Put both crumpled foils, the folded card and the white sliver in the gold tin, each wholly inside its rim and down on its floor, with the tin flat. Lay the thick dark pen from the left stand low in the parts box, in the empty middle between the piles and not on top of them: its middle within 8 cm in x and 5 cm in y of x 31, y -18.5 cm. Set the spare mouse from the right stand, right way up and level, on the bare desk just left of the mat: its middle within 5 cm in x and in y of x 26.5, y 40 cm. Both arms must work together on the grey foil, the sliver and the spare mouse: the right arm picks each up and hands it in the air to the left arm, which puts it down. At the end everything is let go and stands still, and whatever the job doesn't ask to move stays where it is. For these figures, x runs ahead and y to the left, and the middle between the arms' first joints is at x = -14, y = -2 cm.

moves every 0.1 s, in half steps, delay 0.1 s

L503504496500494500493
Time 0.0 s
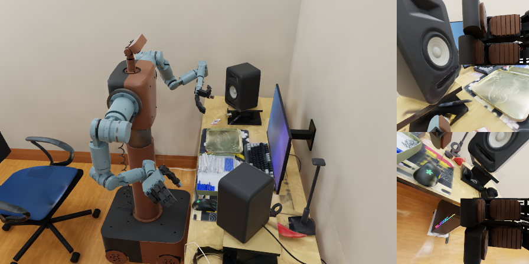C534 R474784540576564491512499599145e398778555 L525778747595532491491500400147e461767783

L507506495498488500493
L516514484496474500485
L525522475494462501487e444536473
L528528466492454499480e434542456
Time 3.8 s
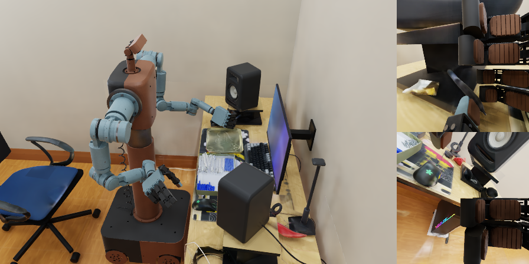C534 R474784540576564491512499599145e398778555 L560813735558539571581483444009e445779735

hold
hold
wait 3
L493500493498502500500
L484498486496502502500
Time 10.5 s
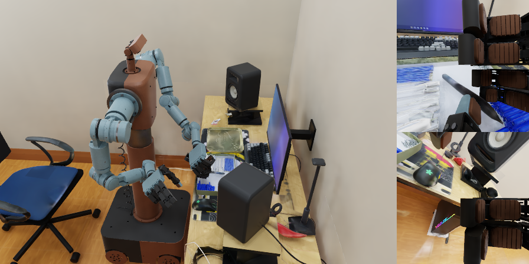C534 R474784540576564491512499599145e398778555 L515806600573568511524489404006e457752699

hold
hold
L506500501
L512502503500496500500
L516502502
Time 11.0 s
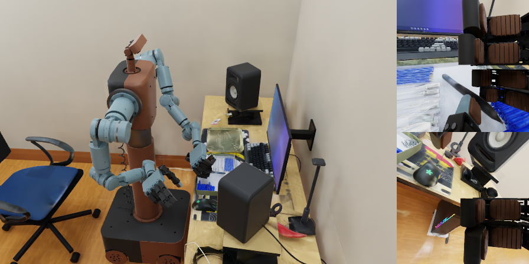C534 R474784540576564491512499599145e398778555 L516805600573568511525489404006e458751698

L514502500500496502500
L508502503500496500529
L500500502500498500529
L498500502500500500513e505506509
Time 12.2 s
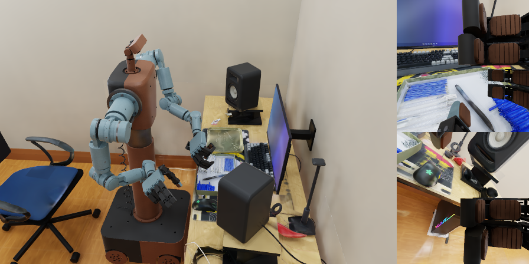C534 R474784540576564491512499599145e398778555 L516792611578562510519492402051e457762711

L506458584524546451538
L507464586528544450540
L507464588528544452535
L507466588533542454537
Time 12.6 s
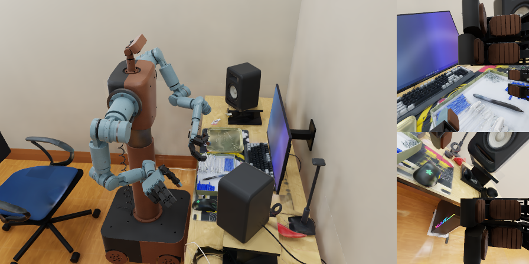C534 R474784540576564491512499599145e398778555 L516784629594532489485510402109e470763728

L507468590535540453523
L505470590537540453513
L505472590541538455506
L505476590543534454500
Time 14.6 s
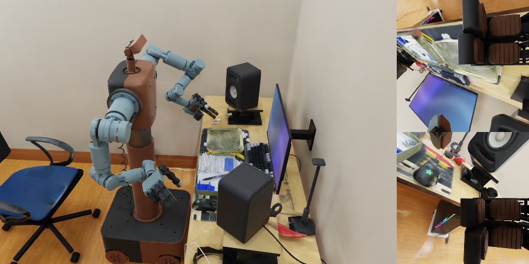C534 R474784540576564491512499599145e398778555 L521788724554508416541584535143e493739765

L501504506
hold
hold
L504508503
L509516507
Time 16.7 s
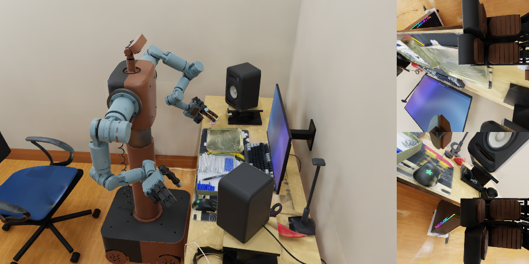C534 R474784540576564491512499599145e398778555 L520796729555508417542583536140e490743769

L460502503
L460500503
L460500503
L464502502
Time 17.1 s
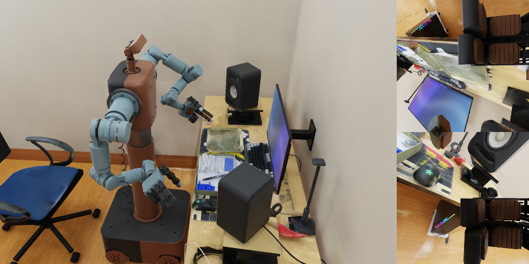C534 R474784540576564491512499599145e398778555 L511796730555508417542583536141e488747768

L468502502
L484494500
L500486498
L500466500500500502500
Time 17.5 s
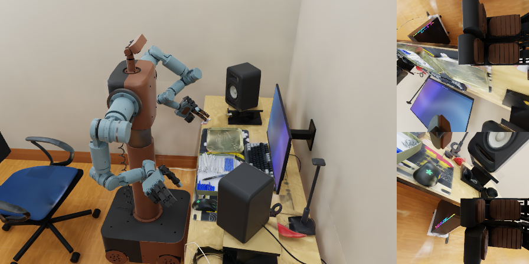C534 R474784540576564491512499599145e398778555 L506796730555509417541584536142e486749766

L494448501499500504500
L447472509495502521470e511490491
L403500516491502537470e514492470
L432538522492504547471
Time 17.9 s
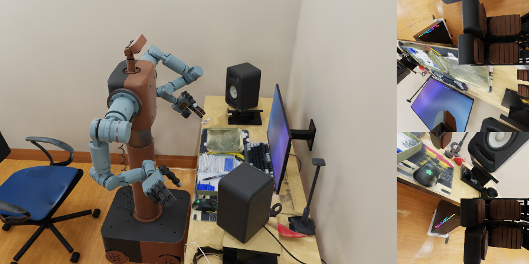C534 R474784540576564491512499599145e398778555 L498789732554512417531589533114e489745767

L477564529492506549479
L512576547492500547471
L531588553492498547479
L537582554491494543475
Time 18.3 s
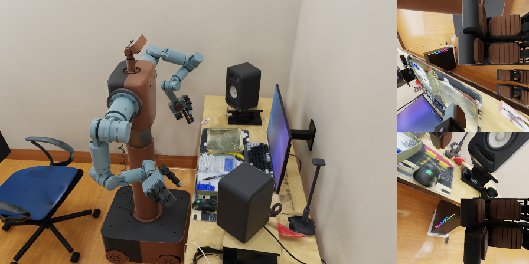C534 R474784540576564491512499599145e398778555 L492805737541526412495596526066e489731784

L534576550491494541482
L526552535494496529490e450500554
L519530526498494514500e458522533
L502518514499496508500
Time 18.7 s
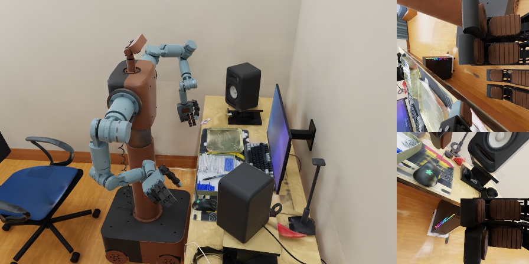C534 R474784540576564491512499599145e398778555 L498819745534532411470593522040e480721800

L500506504
hold
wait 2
L500500502499500504511
L501502506499500510511
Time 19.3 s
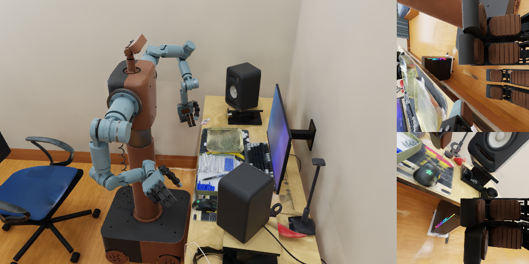C534 R474784540576564491512499599145e398778555 L498820746534532411467592521040e478723801

L507504509498498516527
L511504509495500521523e483510512
L523502505497498512512e485518508
L529504503499496504500
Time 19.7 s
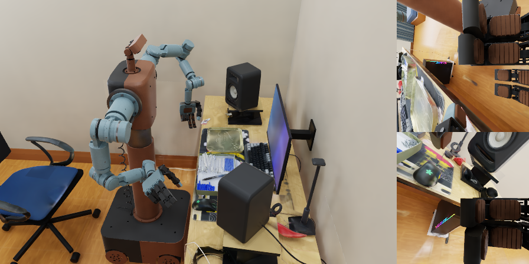C534 R474784540576564491512499599145e398778555 L500821748530534411458588520067e477723802

L530504494
L532502494
L528500495
L524500497e497520494
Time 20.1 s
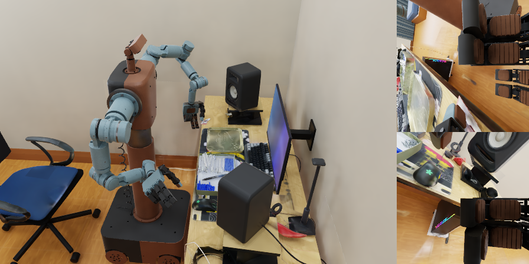C534 R474784540576564491512499599145e398778555 L505822748530534411456588519069e477725801

L514500498e494518499
hold
hold
hold
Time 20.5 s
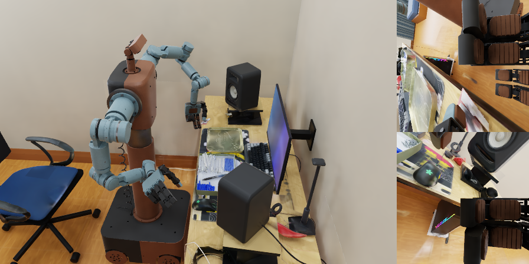C534 R474784540576564491512499599145e398778555 L508822747530534411457588519069e477727801

L500502498
L500504498
L500504500
L500506500
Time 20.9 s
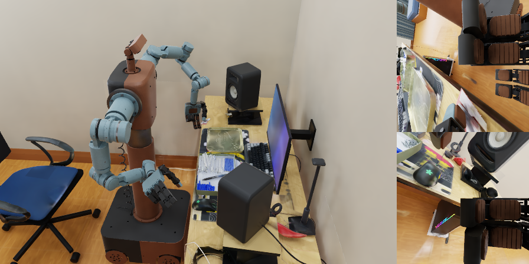C534 R474784540576564491512499599145e398778555 L508822747530534411456588519069e477727801

L500506500
L500504500
L500504500
L500506500e494514501
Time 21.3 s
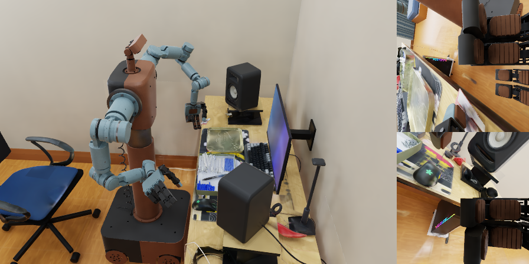C534 R474784540576564491512499599145e398778555 L508823747530534411456588519069e477728800

L500506500e494514501
L498506500
L500500500
L500500500
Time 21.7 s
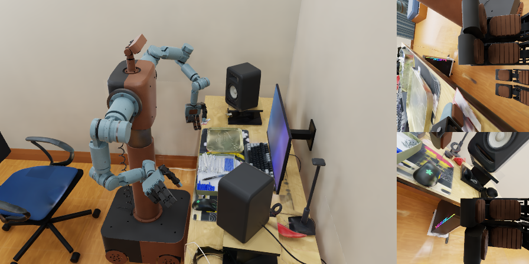C534 R474784540576564491512499599145e398778555 L509824747530534411456588518071e476730800

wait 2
L500500498500500500492
L499500494500500500492
L499498494500500500489
L498498496500500500493
L498498496500500500491
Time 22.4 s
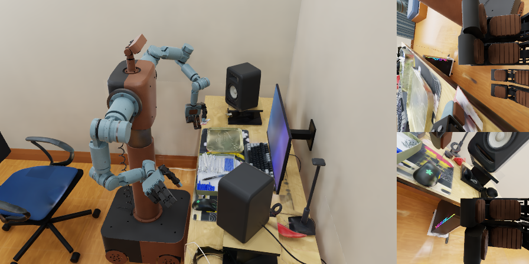C534 R474784540576564491512499599145e398778555 L509824746531534411456588518057e476730800

L498496496500500500493
L498496496500500500490
L498498496500500500494
L500498496500500500491
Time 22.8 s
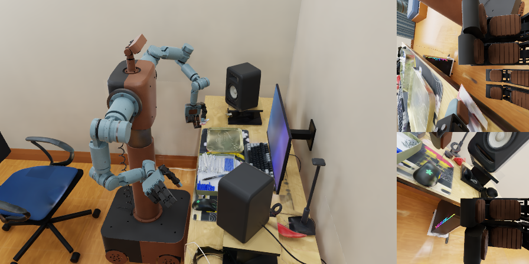C534 R474784540576564491512499599145e398778555 L508823746531534411456588518039e477730800

L500498496500500500492
L500498496500500500490
L499498494500500500493
L501498494500500500490
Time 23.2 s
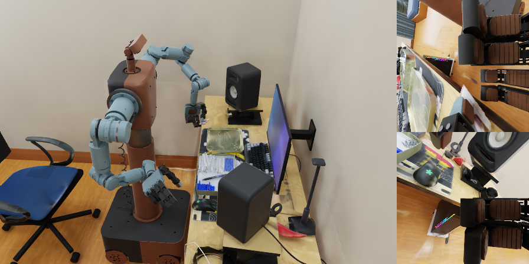C534 R474784540576564491512499599145e398778555 L508823745531534411456588518021e477730800

L501498494500500500493
L501498496500500500488
L502500500500500500490
L500500500
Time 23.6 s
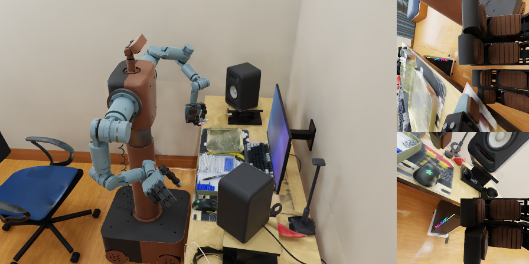C534 R474784540576564491512499599145e398778555 L508823744531534411456588518003e477730799

hold
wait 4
L494484501
L488466501
L488458503
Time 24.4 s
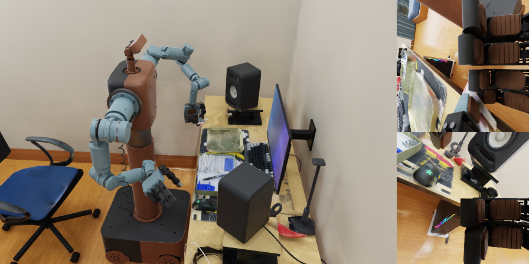C534 R474784540576564491512499599145e398778555 L506821744530534411455587519000e477729800

L488458501e488492514
L494476501e489502509
L496496500
hold
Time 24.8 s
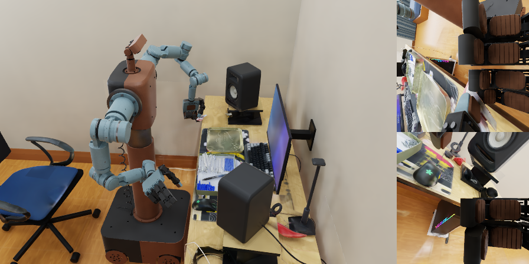C534 R474784540576564491512499599145e398778555 L505814744530534411456588518000e476727802

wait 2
L504496498504506500500
L507492493508510499500
L514484482516522496500
L519476475522532495500
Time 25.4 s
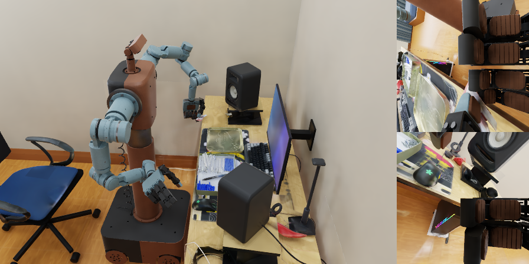C534 R474784540576564491512499599145e398778555 L505813744525539411457587526000e478728799

L522470469526538495500
L524468467529540492500e544522432
L526468465529542492500e540524429
L521470461528542495500
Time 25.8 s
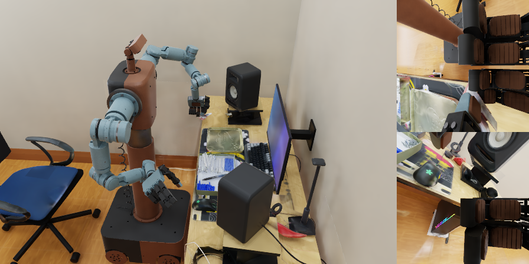C534 R474784540576564491512499599145e398778555 L510807738502556417473580554000e488729786

L526470465529540492500
L528470464529542492500
L528474464529542492500e526496430
L530476466529540492500e520500433
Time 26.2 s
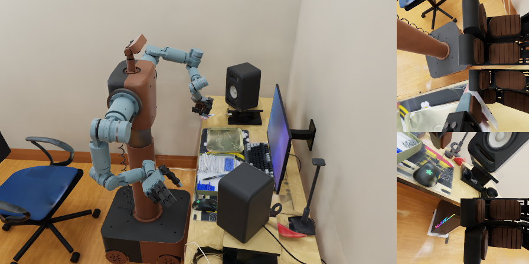C534 R474784540576564491512499599145e398778555 L515801731480574435497566575000e496728771

L530482464527538493500
L534486466527538493500
L540490463529542492500
L543492460531544492500
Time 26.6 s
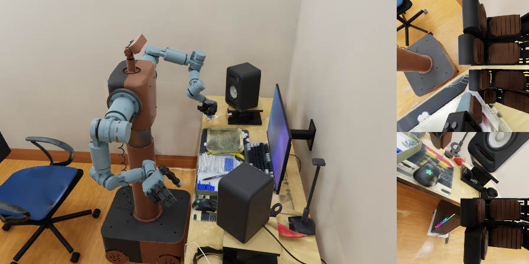C534 R474784540576564491512499599145e398778555 L522798725468586461524547585000e499727757

L545498458531544492500e499508446
L549504458531544492500e494520452
L547514456529542492500
L551516457529542492500
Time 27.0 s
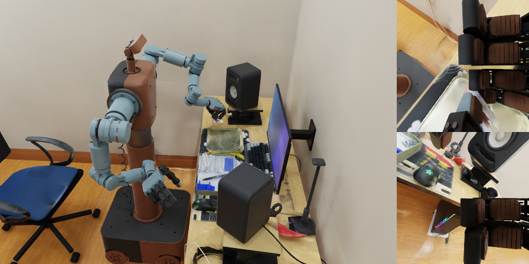C534 R474784540576564491512499599145e398778555 L533797716466594495555524580000e500727746

L553518459529542492500
L555518459529542492500e487528475
L551522459530540494500e486536482
L546526464526534495500
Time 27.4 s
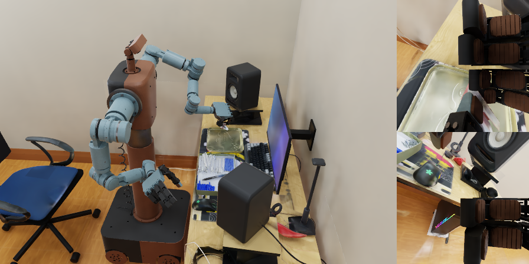C534 R474784540576564491512499599145e398778555 L545801707475593527579504562000e498730739

L535532472520526496500
L524540481514520496500
L511538491508510499500e483536496
L500534498e484536500
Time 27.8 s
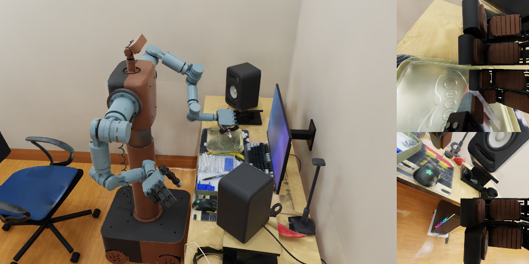C534 R474784540576564491512499599145e398778555 L552808702484589542588494546000e495735735

L496522500
L498508502
hold
hold
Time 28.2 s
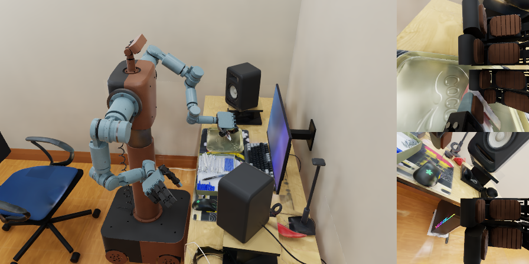C534 R474784540576564491512499599145e398778555 L551812702483589543589494546000e493739735

hold
L495500495498500500532
L493500491500500500532
L495500495500500500519
hold
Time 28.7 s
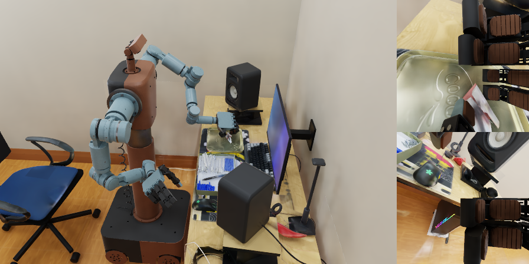C534 R474784540576564491512499599145e398778555 L551811701484589543589494546029e493739734

L498486502
L497472504
L492440515491496495513
L483414524483492492513e523468556
